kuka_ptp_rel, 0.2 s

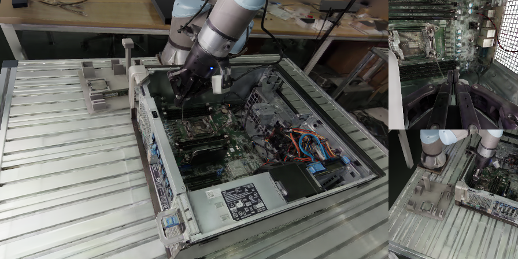R joints 56 -106 143 -130 -105 -33, 298 -121 102, -10 -25 -96, -2 -97 25, 0. Camera 699 -318 486, -56 38 -73, 36 91 20

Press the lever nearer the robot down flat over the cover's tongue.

PTP_REL {A1 0.69, A2 -0.50, A3 -0.06, A4 1.32, A5 1.40, A6 0.74}
GRIP(0.0)
